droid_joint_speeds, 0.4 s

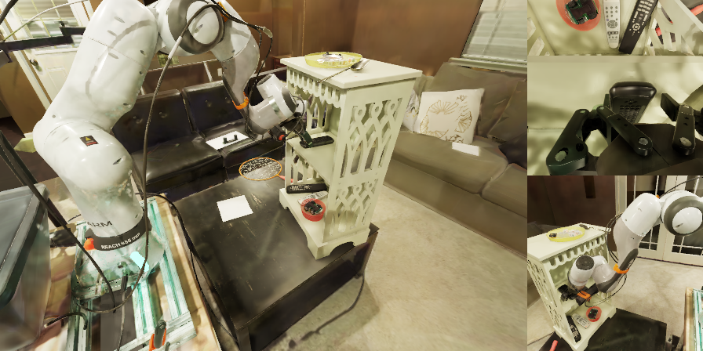R joints 22 40 -9 -102 -51 168 75, 733 191 409, 55 -11 -83, 19 98 0, 75. Camera 117 -530 894, 39 72 -58, 87 -50 -4

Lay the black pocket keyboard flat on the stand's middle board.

[0.04, -0.07, -0.02, -0.09, -0.03, 0.00, 0.05, 0.14]
